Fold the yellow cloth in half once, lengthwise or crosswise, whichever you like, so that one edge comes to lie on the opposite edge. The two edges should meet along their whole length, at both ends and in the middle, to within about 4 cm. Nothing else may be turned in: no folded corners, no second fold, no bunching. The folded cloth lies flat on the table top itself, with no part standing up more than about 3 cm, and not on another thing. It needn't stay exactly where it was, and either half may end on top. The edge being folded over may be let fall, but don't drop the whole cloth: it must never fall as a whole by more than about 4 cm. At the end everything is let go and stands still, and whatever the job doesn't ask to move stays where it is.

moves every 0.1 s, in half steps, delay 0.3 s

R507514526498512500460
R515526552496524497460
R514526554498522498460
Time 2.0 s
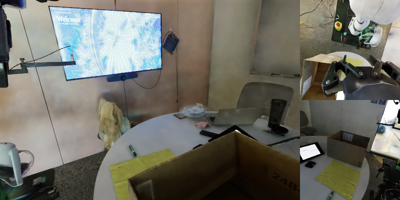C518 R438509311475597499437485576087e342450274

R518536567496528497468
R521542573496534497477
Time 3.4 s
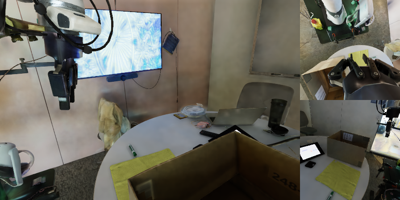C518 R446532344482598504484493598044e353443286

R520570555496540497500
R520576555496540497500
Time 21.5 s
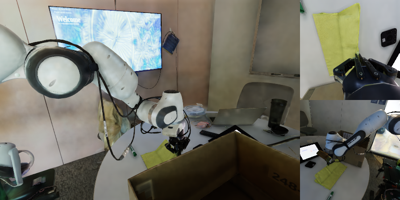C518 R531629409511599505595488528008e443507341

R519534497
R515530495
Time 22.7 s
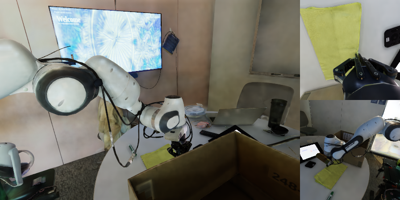C518 R534636409512599502595488528008e444516342

R496500499
R496500499
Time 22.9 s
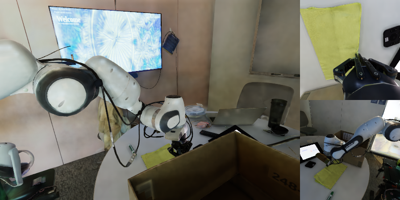C518 R535635409512599502595488527008e444516342

R494500499
R494500499
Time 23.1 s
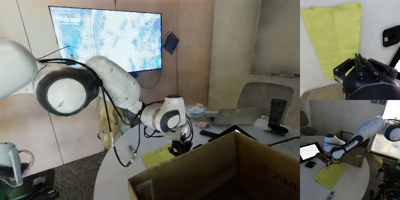C518 R535635409512599502595488527008e444516342

R494500499
R494500499
R494500499
R496498499
R496498499
R498496500
R498496500
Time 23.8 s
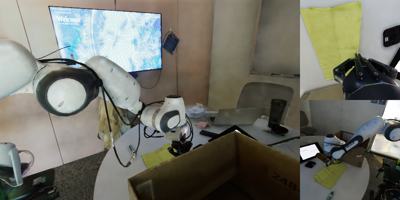C518 R535635409512599502595488527008e444516342

R500496500
R500496500
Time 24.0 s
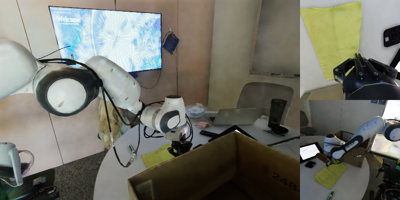C518 R534636409511599502596488527008e444516342

R498486500500500498540
R498476500500500498540
R494444499500500498540
R490414498500500498540
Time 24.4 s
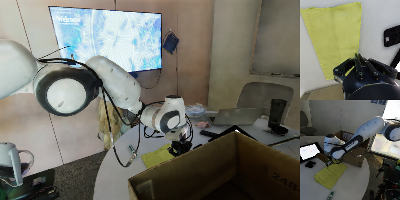C518 R534635409511599502596488527009e444516342

R484380497500500498540
R479358494500500500540
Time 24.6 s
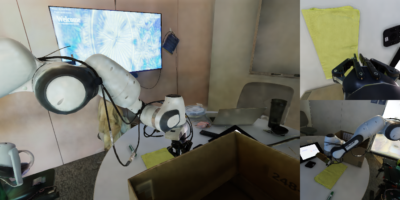C518 R534634409511599502595488527023e444514342

R471354490500500502540
R466360485499502504535
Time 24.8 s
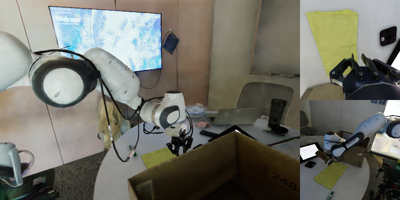C518 R535626409512599503595487528044e443507342

R466388485497502504527
R468412486499502504518
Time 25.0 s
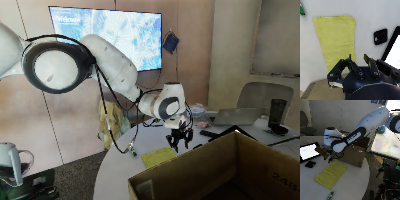C518 R534614410514599504595486528061e441499340

R474452489499502504510
R481480492
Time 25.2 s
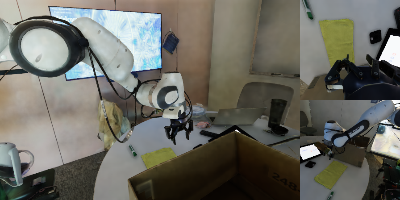C518 R533604409514599503595486528078e439491339

R487498495
R492506498
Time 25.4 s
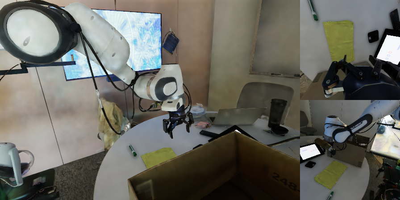C518 R532599409514599503595486528087e438487338

R496504501
R497500504
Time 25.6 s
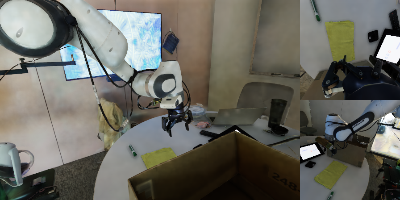C518 R531597408513599503595486528088e437485338

R501498504
hold
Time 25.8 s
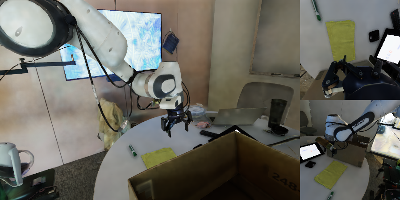C518 R530598407513599503595487528088e437485337

hold
R504498499
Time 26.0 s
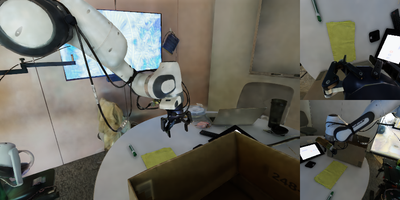C518 R530598408512599503595487527088e437485338

R504498501
R504498501
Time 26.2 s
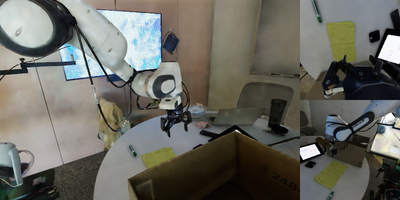C518 R529598408512599503596488527088e437485338

hold
hold
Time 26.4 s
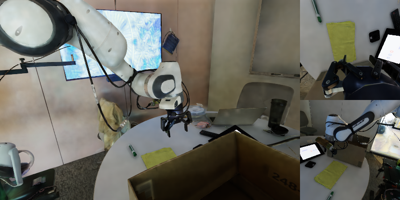C518 R529598408512599503596488527088e436485338

hold
hold
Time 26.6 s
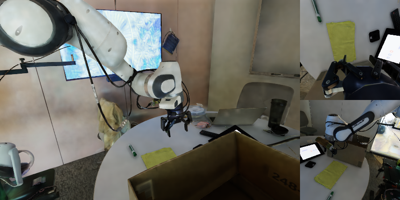C518 R530597408512599503596488527088e436485338

hold
hold
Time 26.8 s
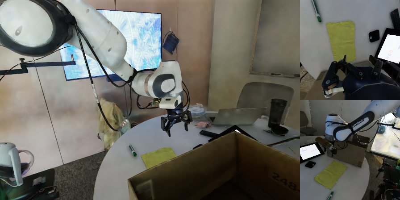C518 R530597408512599503595488527088e436485338

hold
hold
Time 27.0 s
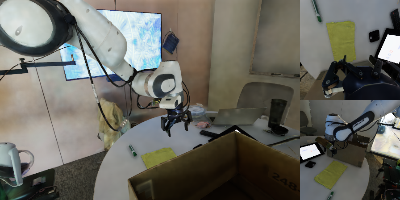C518 R530597408512599503595488527088e436485338

hold
hold
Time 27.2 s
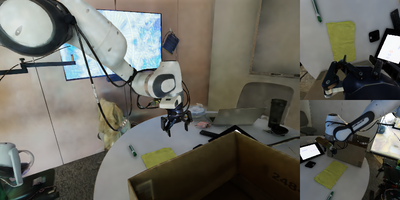C518 R530597408512599503595488527088e436485338

hold
hold
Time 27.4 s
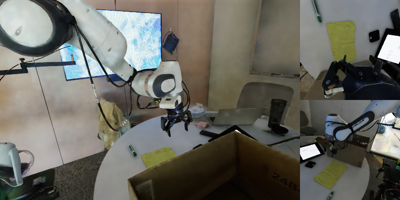C518 R530597408512599503595488527088e436485338

hold
hold
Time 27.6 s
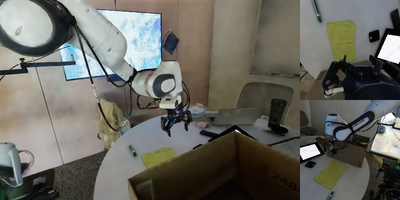C518 R530597408512599503595488527088e436485338

hold
hold
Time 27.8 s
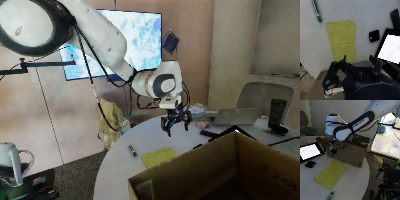C518 R530597408512599503595488527088e436485338

hold
hold
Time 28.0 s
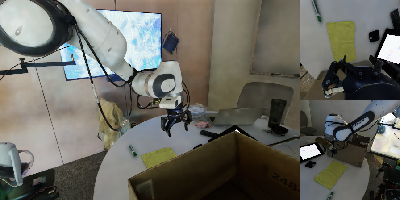C518 R530597408512599503595488527088e436485338

done
